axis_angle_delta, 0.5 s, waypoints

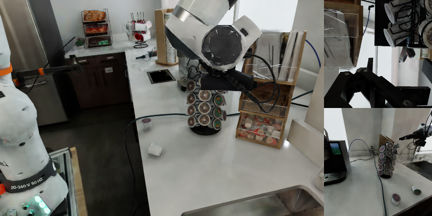R 657 -40 366, 67 68 -30, -72 70 -1, 75. Camera 181 -559 551, 35 80 -48, 90 -44 -8

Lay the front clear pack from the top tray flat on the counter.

position: 10.6 -3.7 0.7; rotation: -0.70 0.72 -0.01 21.2
